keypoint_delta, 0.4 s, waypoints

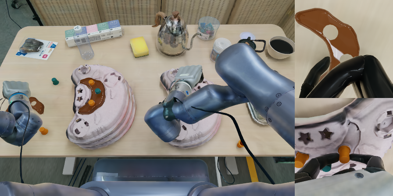R 147 616 416, 18 98 8, 16 -11 98, 16, tips 3 100 108, -10 116 139, -19 80 94, -33 81 77, -49 81 65. L -509 681 392, -14 99 -1, -34 -4 94, 46, tips 16 91 119, 36 128 140, 34 77 90, 45 78 69, 61 79 61. Camera 700, -1 86 52, 100 1 0

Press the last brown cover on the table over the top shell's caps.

R500499501497501482503497522t499498506i500505502 L510457499516503458483499544t500500500i500500500r500500500
